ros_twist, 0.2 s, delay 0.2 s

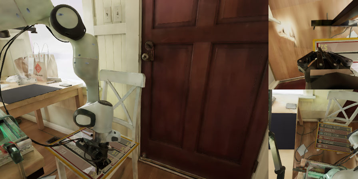R 293 -263 -244, -21 0 -98, -1 100 0, 2. Camera -20 -708 325, 77 57 -29, 59 -81 -1

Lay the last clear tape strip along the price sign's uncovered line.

twist: {linear: {x: 0.000, y: 0.000, z: 0.000}, angular: {x: 0.00, y: 0.00, z: 0.00}}
gripper: {position: 0.000}
